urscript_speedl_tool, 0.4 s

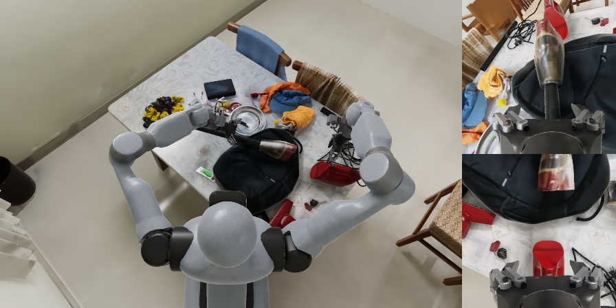R 452 1089 611, -9 100 -1, 29 3 96, 89. L 89 1150 751, 74 67 8, -27 40 -87, 89. Camera 1318, 1 87 49, 100 -1 0

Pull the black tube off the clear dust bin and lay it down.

speedl(in_tool([0.000, 0.000, 0.000, 0.00, 0.00, 0.00]), a=5) # right
rq_move(0) # right
speedl(in_tool([-0.096, 0.008, -0.067, -0.26, -0.30, -0.16]), a=5) # left
rq_move(0) # left
